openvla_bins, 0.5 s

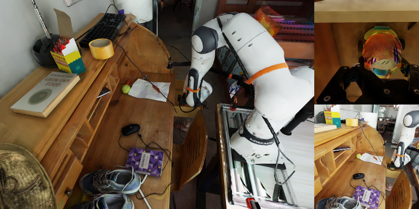R 226 -9 1219, 2 49 87, -99 -10 7, 68. Camera 925, 0 -69 -72

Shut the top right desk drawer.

128 128 128 126 128 127 243
